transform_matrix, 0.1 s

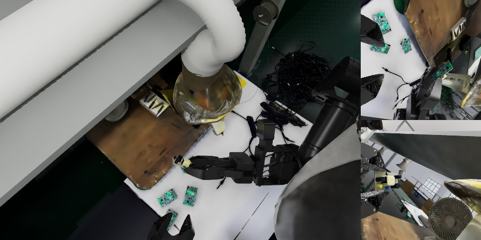R 281 102 202, 71 70 10, 49 -38 -79, 33. L 217 204 146, 27 -83 -49, -71 -51 48, 49. Camera 191 226 855, 27 -29 -92, -73 -69 0
right matrix: 0.510 0.490 0.707 0.281 -0.607 -0.378 0.699 0.102 0.610 -0.786 0.105 0.202; gripper: 0.033
left matrix: 0.647 -0.713 0.271 0.217 -0.218 -0.513 -0.830 0.204 0.731 0.478 -0.487 0.146; gripper: 0.049

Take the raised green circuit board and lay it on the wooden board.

right matrix: 0.471 0.468 0.748 0.307 -0.533 -0.524 0.664 0.111 0.703 -0.712 0.002 0.192; gripper: 0.001
left matrix: 0.593 -0.771 0.232 0.226 -0.434 -0.549 -0.715 0.218 0.678 0.323 -0.660 0.134
